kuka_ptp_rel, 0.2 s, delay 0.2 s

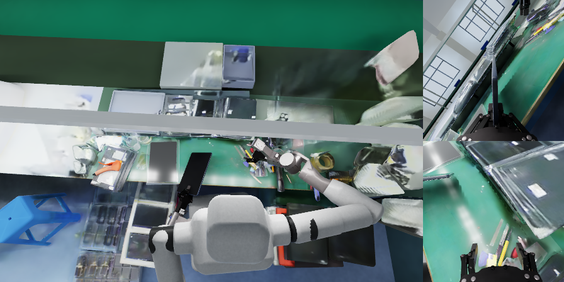R joints 27 80 -54 -124 57 28 8, 370 -163 114, 43 55 -72, 79 -61 0, 69. L joints 60 -4 -13 -109 65 -55 16, 212 168 91, 89 -46 -2, -30 -56 -77, 7. Camera 59 50 1258, 33 -1 -95, -8 -100 -2

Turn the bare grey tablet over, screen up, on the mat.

R: GRIP(70.2)
L: PTP_REL {A1 -1.54, A2 5.07, A3 5.47, A4 4.76, A5 7.07, A6 14.25, A7 8.73}
L: GRIP(0.0)
